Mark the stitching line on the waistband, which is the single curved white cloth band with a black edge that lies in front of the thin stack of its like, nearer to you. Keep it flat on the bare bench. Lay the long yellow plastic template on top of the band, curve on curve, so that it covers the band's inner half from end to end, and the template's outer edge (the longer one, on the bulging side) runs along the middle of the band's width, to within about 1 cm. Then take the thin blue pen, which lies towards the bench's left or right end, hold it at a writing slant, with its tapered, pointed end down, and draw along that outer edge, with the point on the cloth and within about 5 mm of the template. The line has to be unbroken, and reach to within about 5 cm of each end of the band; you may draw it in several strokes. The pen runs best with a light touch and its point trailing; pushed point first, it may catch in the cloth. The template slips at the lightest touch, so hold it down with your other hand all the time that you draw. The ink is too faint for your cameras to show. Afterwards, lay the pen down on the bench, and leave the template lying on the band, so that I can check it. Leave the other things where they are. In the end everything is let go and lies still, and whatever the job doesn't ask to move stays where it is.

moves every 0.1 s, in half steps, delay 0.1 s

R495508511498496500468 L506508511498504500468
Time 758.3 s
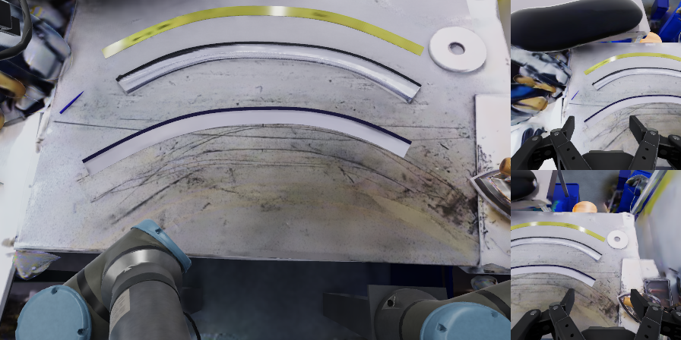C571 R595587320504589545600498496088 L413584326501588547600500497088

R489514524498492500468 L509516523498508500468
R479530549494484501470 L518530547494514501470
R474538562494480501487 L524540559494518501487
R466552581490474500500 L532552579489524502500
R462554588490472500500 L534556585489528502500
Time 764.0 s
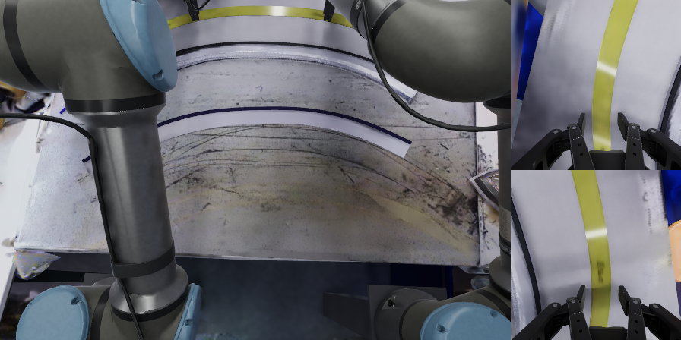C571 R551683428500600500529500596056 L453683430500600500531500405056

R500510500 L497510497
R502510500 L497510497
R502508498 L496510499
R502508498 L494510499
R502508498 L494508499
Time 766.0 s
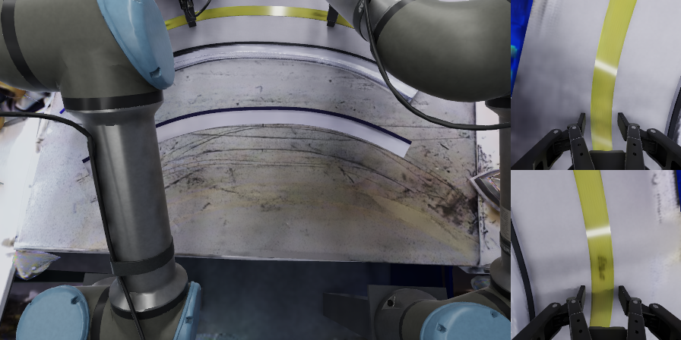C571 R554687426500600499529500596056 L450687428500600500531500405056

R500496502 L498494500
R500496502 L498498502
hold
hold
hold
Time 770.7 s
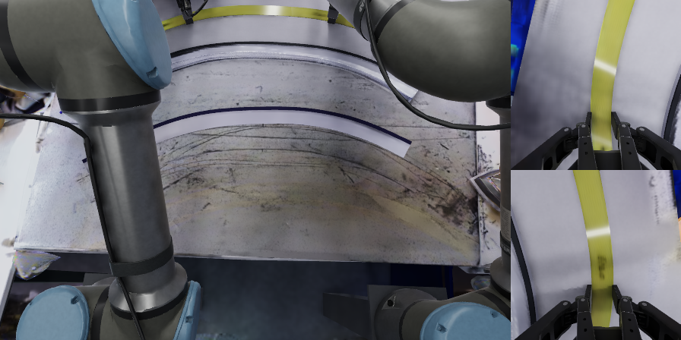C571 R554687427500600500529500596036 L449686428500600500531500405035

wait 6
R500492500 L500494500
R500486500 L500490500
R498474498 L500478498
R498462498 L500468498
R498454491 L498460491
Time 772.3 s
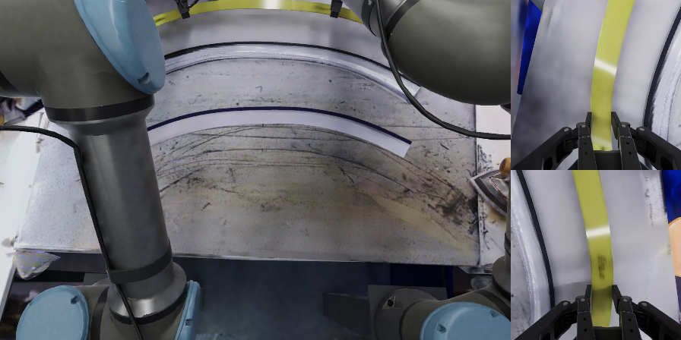C571 R553677423501600499530500596036 L449676424500600500531500405035

R497492495 L499496494
R498494498
R498496500
R498496500
R498496500
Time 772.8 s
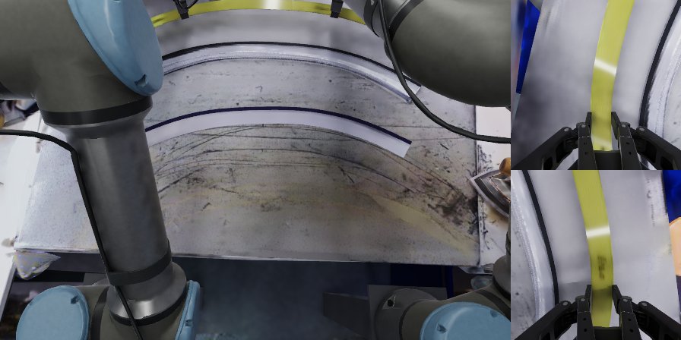C571 R553676422500600500530500596036 L448675422500600500531500405035

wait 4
R498498489 L499502487
R497498479 L497502475
R493498456 L495500450
R493498441500498502490 L493494437500498500490
R491498418 L492494414
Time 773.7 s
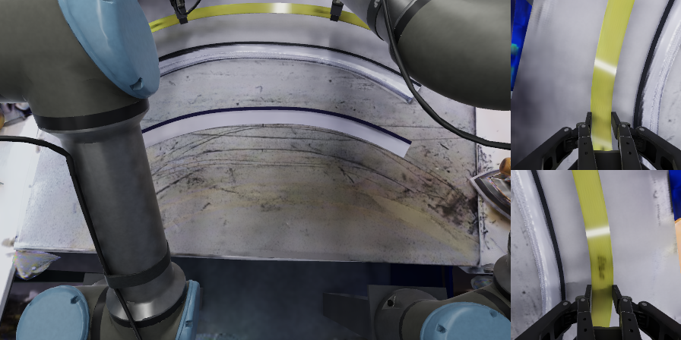C571 R552675417500600500529500596036 L448675417500600500531500405035

R489498410 L491494402
R488498399500498500490 L490496389500498500490
R486500397 L488496389
R486500395500496500490 L488498387
R486500397 L488498387500498500490
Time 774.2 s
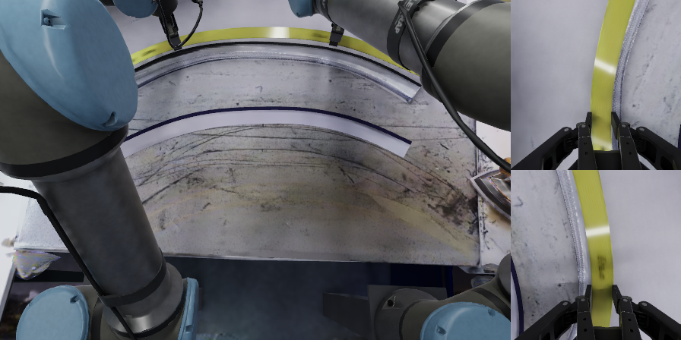C571 R550675395500600500528500596036 L445675394500600500533499405035

R488500397 L490498387
R488500397 L490496387502496500490
R488502395500498500490 L490498387
R486502395 L488500387
R486504395500496500490 L488502387500498500490
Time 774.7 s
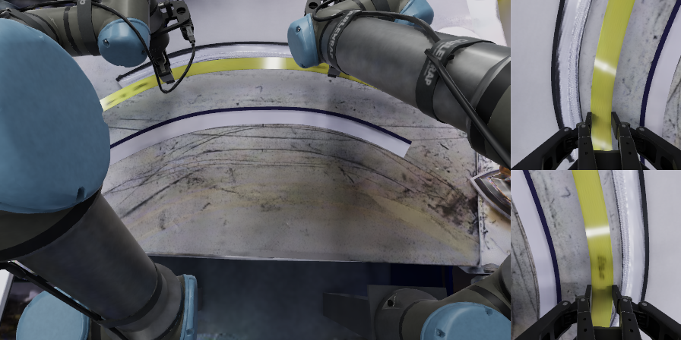C571 R547675371500600500526500597036 L443675368500600500534500406035

R486506397 L488504387
R489508403 L491506393
R488510407 L491508400500498500490
R491514422500498500490 L492512416
R490518434 L494516427
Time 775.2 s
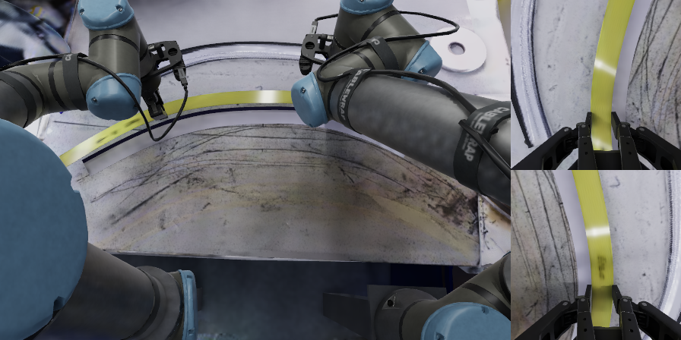C571 R545676349500600500525500597036 L440676344500600500536500407035

R493522456 L495522450
R495524466 L496524460
R498524481 L498526479
R499526487 L501526486
R499524496 L501522494
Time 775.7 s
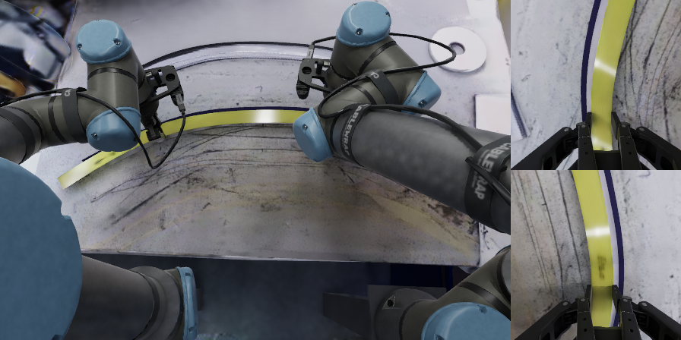C571 R543681340500600500524500597036 L439681335500600500536500407035

R498524498 L501522496
R500518500 L500518498
R500514500 L502514498
R500508500 L503508497
R500504498 L503504497
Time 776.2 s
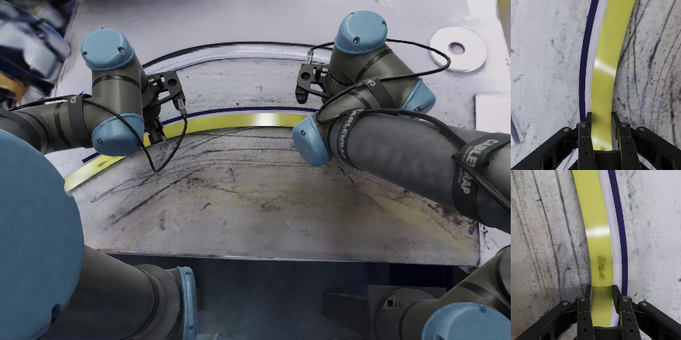C571 R543685340500600500524500597036 L439684335500600500536500407035

L503502497
hold
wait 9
R500502500500500500514 L502502498500498500514
R500502500500500500513 L502502498500498500514
R500502500500500500513 L502502498500500500514
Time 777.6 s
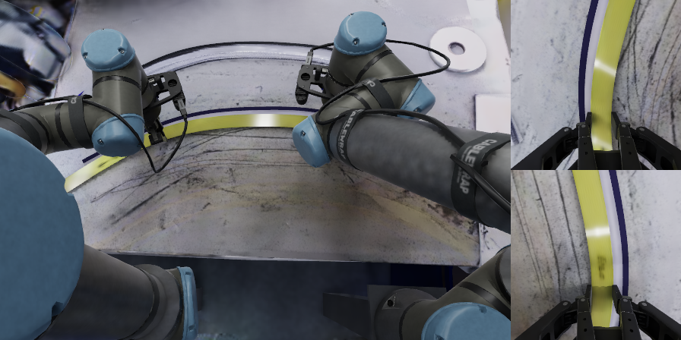C571 R543685340500600500524500597040 L439685334500600500537500407040

L498500498500500500505
hold
hold
hold
hold
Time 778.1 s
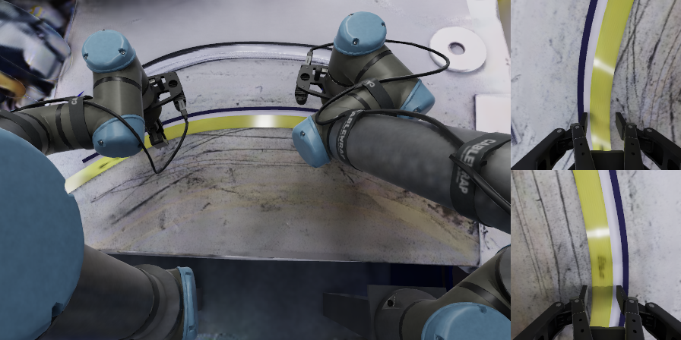C571 R543685340500600500524500597049 L439685334500600500537500407049

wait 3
R500492500 L500492500
R500482500 L500484500
R500466502500500500460 L500468500500500498473
R499454504500502500460 L497456503500500498473
R504452501497516503460 L468438507505492487475
R507454497493530505469 L438426511511484476492
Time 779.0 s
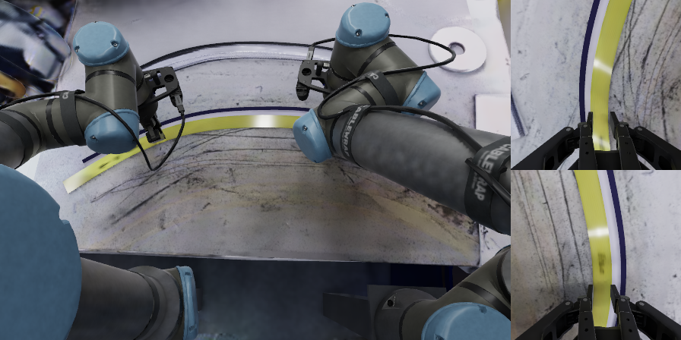C571 R544680339500600499525501597023 L439679334501600500537500407027

R515460495490540506485 L403436513515476469500
R520464494491540504493 L393454511515476469500
R529470490490540506500 L382474513517476469500
R529474488490540506500 L380478513519478469500
R532478487490540508500 L380486513521478470500
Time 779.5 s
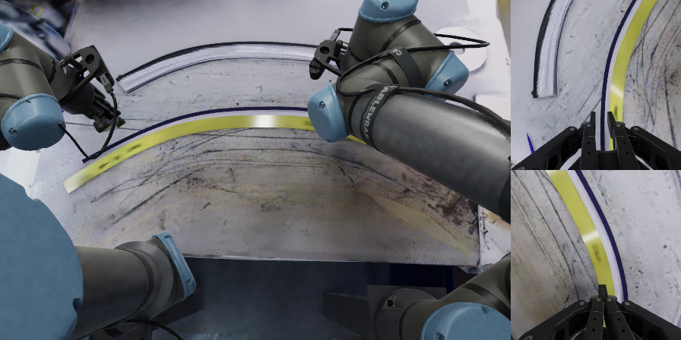C571 R548672337495600492552509585000 L417667337523596515553500415023

R531482488492540507500 L380488514521478470500
R536484487494540509500 L378492516523476472500
R536488485494540509500 L378494516523476472500
R536490485494540511500 L378502514524478473500
R536492487494540509500 L378506516524478473500
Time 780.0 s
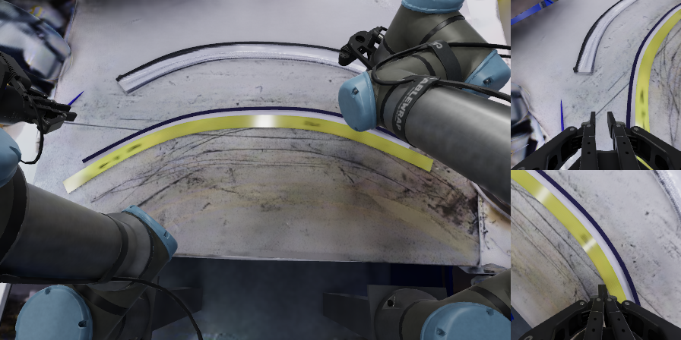C571 R556669334486598488575518564000 L389665340539585536568500426023

R536492487494540509500 L390516515523480478500
R536492485494540509500 L405522512521480480500
R536494485495540511500 L432524510518486485500
R538496486497540512500 L445522508515488489500
R538498488497540512500 L466516507510494494500
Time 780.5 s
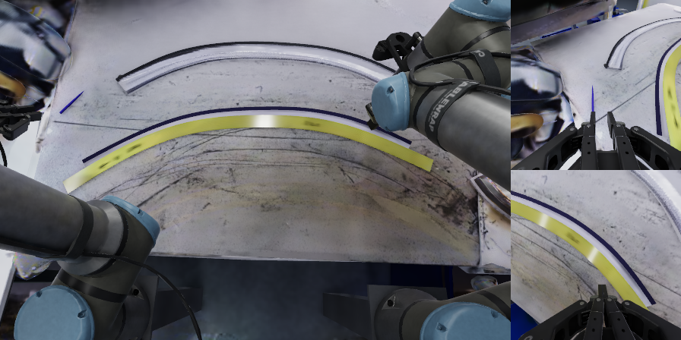C571 R565668330475596490589527536000 L368669343545570555578500437023

R536498487497540512500 L475512503505496495500
R536500487499540512500 L489504502
R536502487499540512500 L496502501
R538504488499540512500
R538504488499540512500
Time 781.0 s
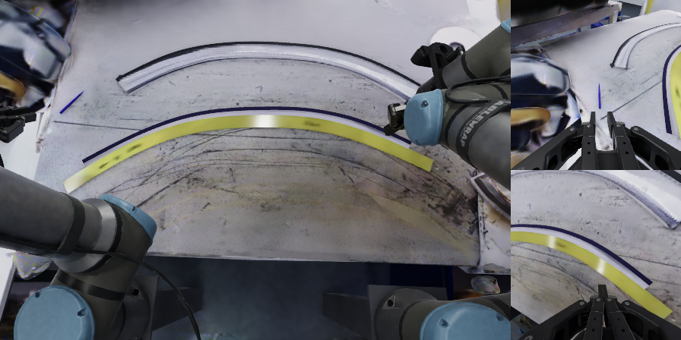C571 R573669327464593497593536507000 L364671343545567559579500439023

R536506487502540511500
R535506489504540511500
R535510489504540511500
R535512489504540511500
R526516492504536511500
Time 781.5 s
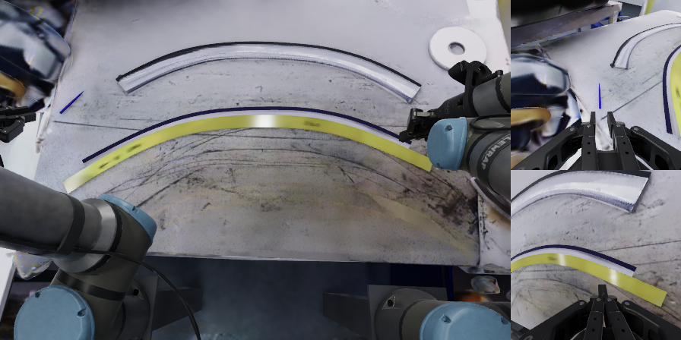C571 R582671324458590511587544478000 L364671343545567559579500439023

R522520495504532509500
R513518497503524507500
R511516498503520505500
R504508499501512504500
R504506499502510502500
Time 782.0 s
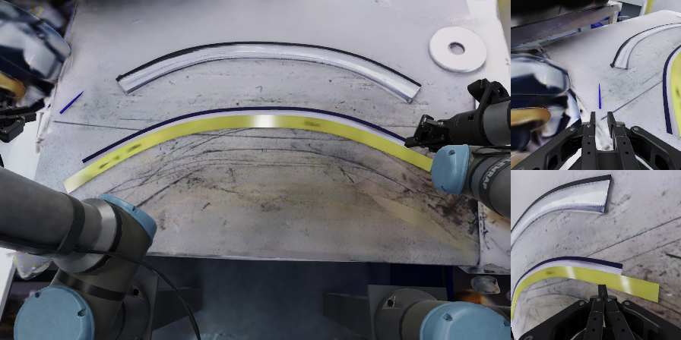C571 R586675323456587522578549461000 L364671343545567559579500439023

hold
hold
hold
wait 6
R500506502 L506504510
R500512502 L515506518
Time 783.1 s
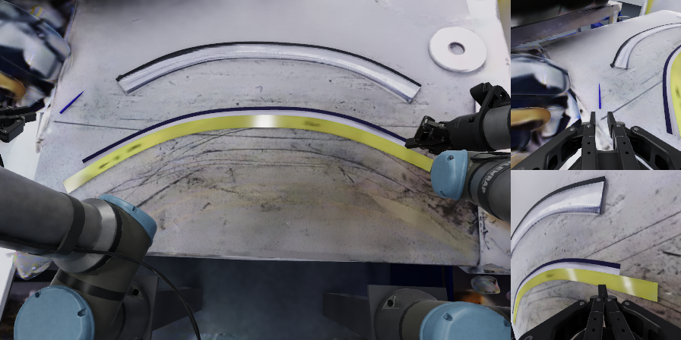C571 R586676323456587524576550459000 L364671343545567559579500439023

R500518500 L519508525
R498520498 L522510523
R498520498 L522512523
R498518498 L522514523
R500518498 L520514523
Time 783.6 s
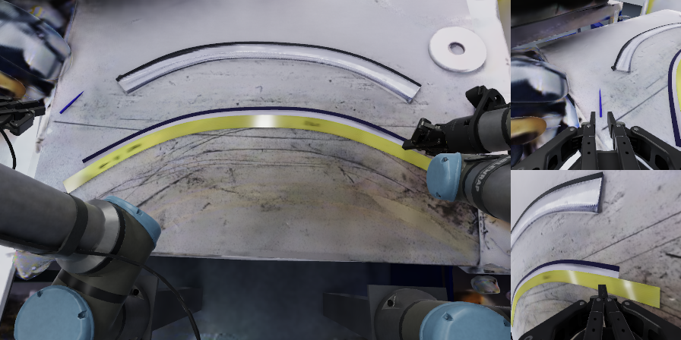C571 R586679323456587524576550459000 L368673349545567559579500439023

R500518498 L520516521
R500518498 L518514518
R500516498 L518514518
R500514498 L513512515
R500510498 L512514511
